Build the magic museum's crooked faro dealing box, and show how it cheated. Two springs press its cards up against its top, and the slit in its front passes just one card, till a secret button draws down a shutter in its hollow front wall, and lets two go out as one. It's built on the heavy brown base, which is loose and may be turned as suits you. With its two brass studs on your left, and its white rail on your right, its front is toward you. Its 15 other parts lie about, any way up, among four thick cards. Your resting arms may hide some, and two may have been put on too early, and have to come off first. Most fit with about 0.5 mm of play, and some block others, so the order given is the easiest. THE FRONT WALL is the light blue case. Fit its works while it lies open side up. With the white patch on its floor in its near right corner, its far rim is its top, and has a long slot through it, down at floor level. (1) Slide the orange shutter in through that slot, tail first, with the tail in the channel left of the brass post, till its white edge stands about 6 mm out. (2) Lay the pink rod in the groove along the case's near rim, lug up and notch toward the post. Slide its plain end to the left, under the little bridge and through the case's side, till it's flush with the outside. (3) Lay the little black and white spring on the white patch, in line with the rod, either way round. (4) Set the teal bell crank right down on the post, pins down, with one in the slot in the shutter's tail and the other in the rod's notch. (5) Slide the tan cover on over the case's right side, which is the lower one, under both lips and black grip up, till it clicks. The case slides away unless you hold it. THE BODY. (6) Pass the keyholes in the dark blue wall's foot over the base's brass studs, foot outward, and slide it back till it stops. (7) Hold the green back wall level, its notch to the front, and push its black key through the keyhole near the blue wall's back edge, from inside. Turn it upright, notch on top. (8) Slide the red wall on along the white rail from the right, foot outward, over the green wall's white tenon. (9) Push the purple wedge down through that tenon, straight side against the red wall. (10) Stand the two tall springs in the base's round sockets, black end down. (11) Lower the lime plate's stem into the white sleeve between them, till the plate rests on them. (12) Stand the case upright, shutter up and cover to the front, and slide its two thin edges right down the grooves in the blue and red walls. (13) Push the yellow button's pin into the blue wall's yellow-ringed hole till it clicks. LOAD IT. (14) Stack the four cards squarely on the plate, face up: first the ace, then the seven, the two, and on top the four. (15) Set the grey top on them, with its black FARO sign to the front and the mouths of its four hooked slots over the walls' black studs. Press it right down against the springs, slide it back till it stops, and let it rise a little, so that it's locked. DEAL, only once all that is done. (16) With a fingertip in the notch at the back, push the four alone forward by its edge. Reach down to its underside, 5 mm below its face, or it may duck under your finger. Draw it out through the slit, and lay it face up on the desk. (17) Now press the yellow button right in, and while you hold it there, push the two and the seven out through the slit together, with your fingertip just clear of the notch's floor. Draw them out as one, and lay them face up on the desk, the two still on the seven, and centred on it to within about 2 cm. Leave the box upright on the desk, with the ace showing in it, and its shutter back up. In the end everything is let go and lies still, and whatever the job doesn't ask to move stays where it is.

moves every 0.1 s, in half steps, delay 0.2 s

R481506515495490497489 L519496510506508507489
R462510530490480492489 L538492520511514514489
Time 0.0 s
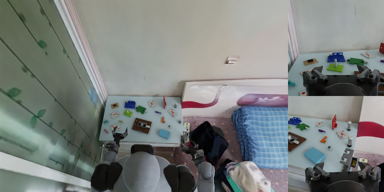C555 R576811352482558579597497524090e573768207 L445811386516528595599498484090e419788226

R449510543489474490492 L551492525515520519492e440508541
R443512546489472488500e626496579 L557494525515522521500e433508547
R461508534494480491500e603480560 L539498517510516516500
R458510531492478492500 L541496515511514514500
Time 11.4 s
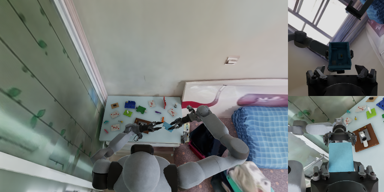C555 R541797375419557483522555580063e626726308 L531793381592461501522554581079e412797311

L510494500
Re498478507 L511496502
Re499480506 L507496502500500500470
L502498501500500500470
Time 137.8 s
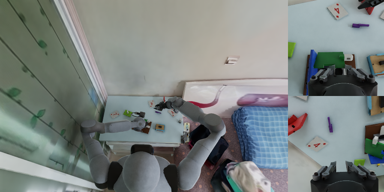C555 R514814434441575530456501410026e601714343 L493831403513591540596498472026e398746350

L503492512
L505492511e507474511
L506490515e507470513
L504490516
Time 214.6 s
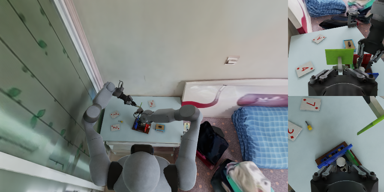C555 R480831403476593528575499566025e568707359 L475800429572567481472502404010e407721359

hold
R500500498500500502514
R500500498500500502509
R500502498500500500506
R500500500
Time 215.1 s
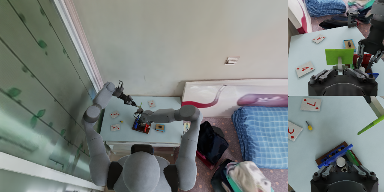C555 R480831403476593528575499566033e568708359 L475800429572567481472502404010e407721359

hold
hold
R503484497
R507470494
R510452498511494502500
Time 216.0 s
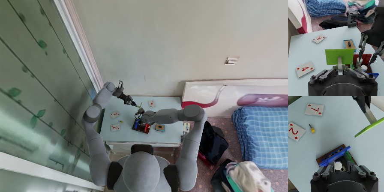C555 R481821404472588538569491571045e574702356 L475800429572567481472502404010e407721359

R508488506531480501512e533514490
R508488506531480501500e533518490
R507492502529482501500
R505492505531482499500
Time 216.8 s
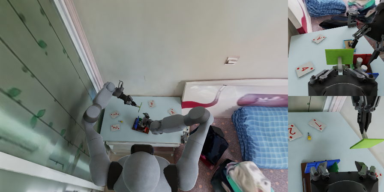C555 R483815409457562565548455575075e581705354 L475800429572567481472502404010e407721359

R507496504530488497500
R508492508534490496500
R506494507534490494500
R506496507533492492500
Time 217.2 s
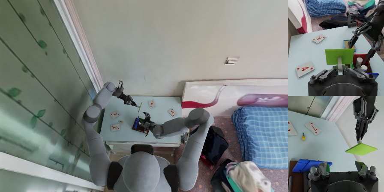C555 R484812412452545575540435565075e582710354 L475800429572567481472502404010e407721359

R507492511535494492500e494538508
R506494509535494492500e495544505
R509494510534496494500
R507496511535496492500
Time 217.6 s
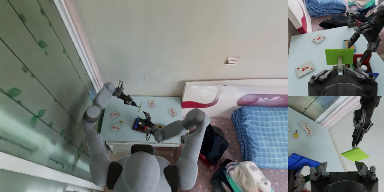C555 R485809414449524582532416544075e578717357 L475800429572567481472502404010e407721359

R505494511535496492500
R507494511535498492500e500554498
R507494513537498491500e511560493
R511494514535500492500
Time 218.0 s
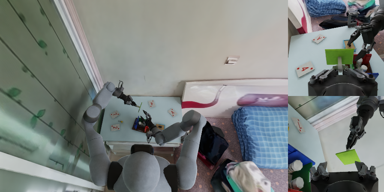C555 R485806416447507585526407524075e576725357 L475800429572567481472502404010e407721359

R510492516535502492500
R503492512531500493500e513556487
R502496508527498493500e526558479
R513500511514502497500
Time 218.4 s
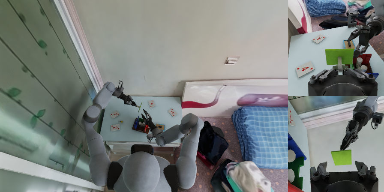C555 R486804418446488583521402500075e576734356 L475800429572567481472502404010e407721359

R506500507
R503498503
hold
hold
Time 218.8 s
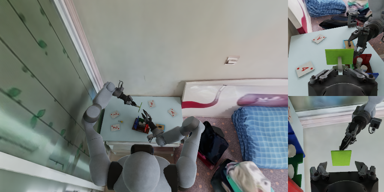C555 R487804419446484583519402494075e579740355 L475800429572567481472502404010e407721359

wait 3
R497498505
R494496508
R492496510e514514490
R490496509e518520488
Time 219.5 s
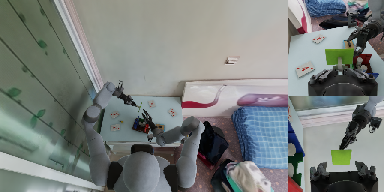C555 R487803420446484583519402494075e580740354 L475800429572567481472502404010e407721359

R498500511
R494500508
R492500508
R489500507e505514495
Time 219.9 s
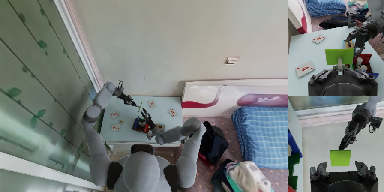C555 R486803422447484583519402493075e581742353 L475800429572567481472502404010e407721359

R492500508e506516492
R496500509
R494500510
R492500508
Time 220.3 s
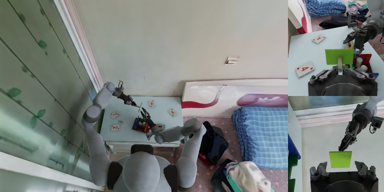C555 R485802424446484583519402494075e582743353 L475800429572567481472502404010e407720359

R489500507 Le507490502
R490498509e500510498 Le507490502
R490498509e501512496 L496502501
R496500507
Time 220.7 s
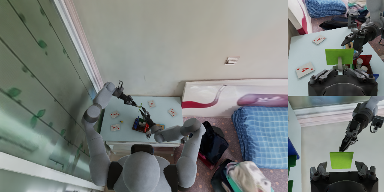C555 R483802426446484583519402494075e581743353 L475800429572567480472502404010e407720359

R496502507
R495502503500500500470
R494502499500500502470
R495504497500500502480
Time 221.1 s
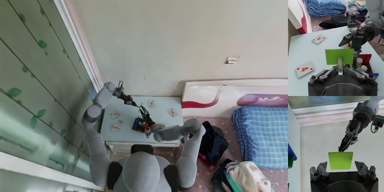C555 R482801428447484583519402493066e581744352 L475800429572567480472501404010e407720359

R495500497500500500487
R497498497500500500487
R497498497500498500487
R498500499
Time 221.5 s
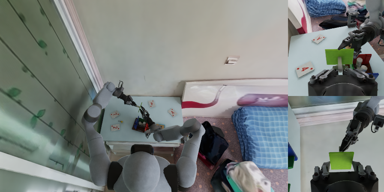C555 R482802428447484583519402493059e581745352 L475800429572567480472502404010e408719359

R498500499
hold
hold
hold
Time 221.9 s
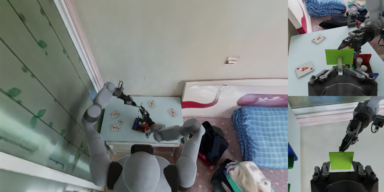C555 R482802428446484583519402493059e581745352 L475800429572567480472502404010e408719359

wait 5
L500500502500500500514
L500500502500500500514
L500500500500500500511
L501500496
R503500503
R503500503
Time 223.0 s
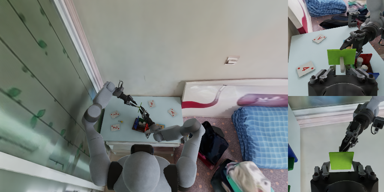C555 R482802427446484582519402493059e581745353 L475800429572567481472502404022e408719360

hold
L490492502
L481484505
L474476510
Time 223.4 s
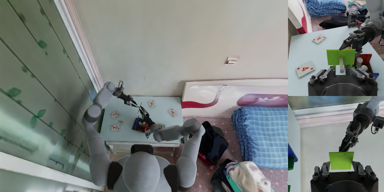C555 R482802427446484583519402493059e581745353 L474800429572567480472501404022e408719359

L472472511
R501502496502498489490 L473486507503498505500
R502504491503496479490 L473502500505500511500
R503502487505492470490 L475510491506502515511
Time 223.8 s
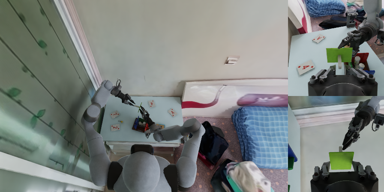C555 R482802427445486582514401493059e581741353 L468796431570569481473502404022e406717359

R505506486508490465490 L475512491504500516511
R505504486508490465490 L479518489504500518507
R505506485508490463490 L483528488505500519500
R500502482508488463490 L485528481505502519500
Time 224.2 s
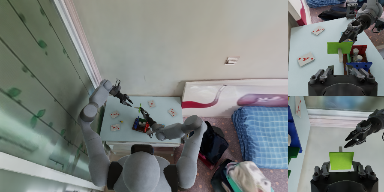C555 R482803425438495579493401489059e581732355 L463799430562577484473502404032e403712357

R500504482508488465490 L483528481505502519500
R500504482508488465490 L482528484505500519500
R500506482508488465490 L484530483505500519500
R500502484510486465490 L484528483505502519500
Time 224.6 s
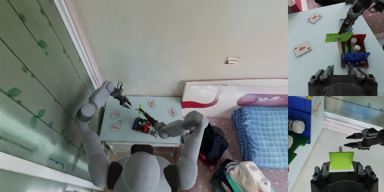C555 R483804422433508574468407482059e578719357 L460805427551585487472502404032e402706355

R502506483510484465490 L484528483505502519500
R502506483510484465490e475442500 L484528483505502519500
R502506483508484465490e478444495 L486530483505502519500
R503504485509484467490 L486530483505502519500
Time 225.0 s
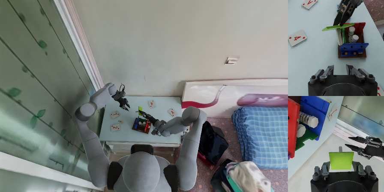C555 R483805418429523567446422469059e570705358 L455811424536593491472502404032e402701354

R503502485511482469490 L486528483505502519500
R504506483511480469490 L484528483505500519500
R505506485509478467490e485458489 L484528483505500519500
R503506485509478469490e497462486 L484530483505502519500
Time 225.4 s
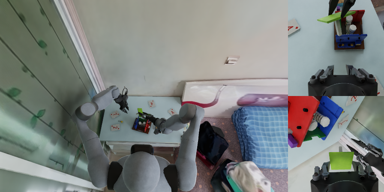C555 R483806416427533560436436458059e565695357 L452816422524597495472502404032e403698354

R506500490510480473490 L486530485505502519500
R504506483510476471490 L484530485505502519500
R505506485511474471490e487468489 L484528483505502519500
R505506486510474473490e504476489 L484528483505502519500
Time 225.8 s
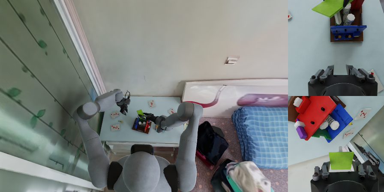C555 R483807411427547549432457440059e559686354 L448823419509600499472501404032e407696355

R506500490509476477490 L484528485505502519500
R504502491510474475490 L484530485505500519500
R505506488510472475490e491480490 L484530483505500519500
R505506488511472477490e510486491 L483532481505502519500
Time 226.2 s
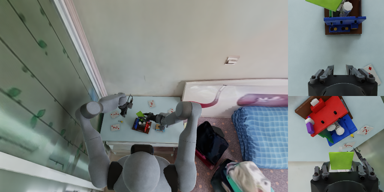C555 R483808409428557539438472427059e556681352 L445827417496600503472501404032e411695356

R506502492509474479490 L483534481505502519500e519514510
R502504489509470479490 L483534481503502520500e521516511
R504508491509470479490e503492495 L488532482502502518500
R507508496505484486490e533504498 L493520489503502512500
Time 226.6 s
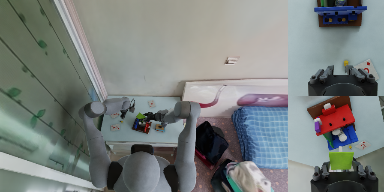C555 R484810405431567526455488412059e554678351 L441834414480598507471501404032e415696358

R502506500506486490490 L491518490502500510500
R501518487505480486490 L490516492502500510500
R502518489505482486490e515508503 L493518489500502508500
R505514497504488491490e540516503 L494514491502502508500
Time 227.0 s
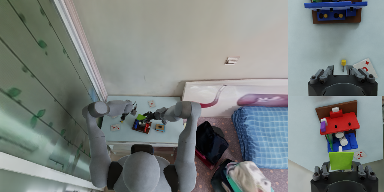C555 R484812403434572521465495407059e555677350 L439836413474596509471501404032e418698360

R500510502501496498490 L495512495502502508500
R500514498501496496490 L496512493501500506500
R501516496501494496490e532522507 L492512494501500506500
R501518496501494496490e547528505 L494512493499500506500e522500505
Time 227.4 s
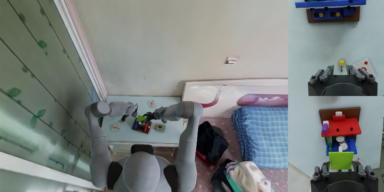C555 R484814403436575519470499405059e558679351 L438838412469595510471501404032e421699361

R500508502 L497510495e519498504
R498502499 L498504500
hold
R504502499
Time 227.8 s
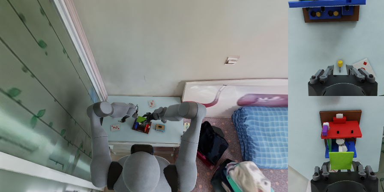C555 R484816402437576518473500404059e562682352 L437839411467594510471500404032e424699362

R504502499
R504504499
hold
hold
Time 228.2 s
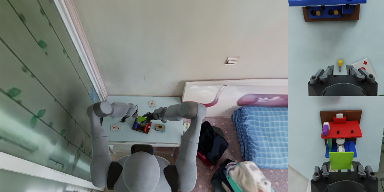C555 R484816402437576518473500404059e562682352 L437840411467594510471500404032e424699362

hold
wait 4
R500504500
R498510500
R498510500e532522503
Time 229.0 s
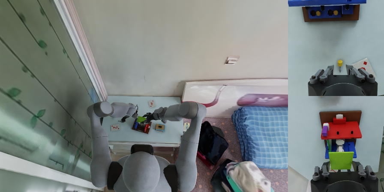C555 R484817402437576518473500404059e564683352 L437840411467594510471500404032e424699362

R498510500e542528502
R495506503
R494506501
R496508501
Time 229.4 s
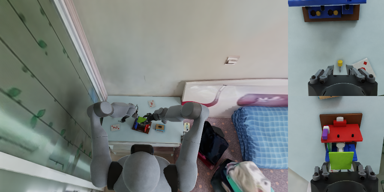C555 R485819402437576518473500404059e568687352 L437840411467594510471500404032e424699362

R496510501e525524502
R496508499500498498490e531526501
R496506501
R492504502
